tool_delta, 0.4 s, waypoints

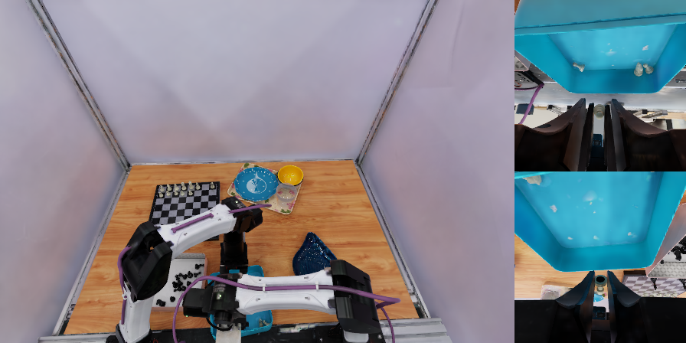R -58 771 211, 1 98 18, -100 1 -4, 15. L -61 774 249, -1 94 -35, 100 3 5, 30. Camera 886, 1 74 67, 100 -1 0

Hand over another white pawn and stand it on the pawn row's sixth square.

R500500500500500500494 L494501494498501501499
